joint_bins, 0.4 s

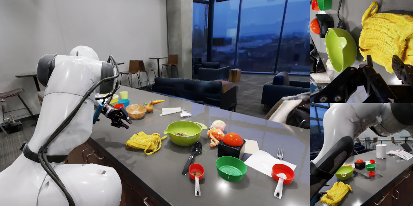R joints 44 39 21 -85 -55 82 51, 460 405 119, 39 -72 -58, -24 52 -82, 38. Camera -34 -334 537, 66 68 -32, 71 -71 -6

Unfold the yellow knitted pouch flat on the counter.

133 136 128 139 125 122 126 109
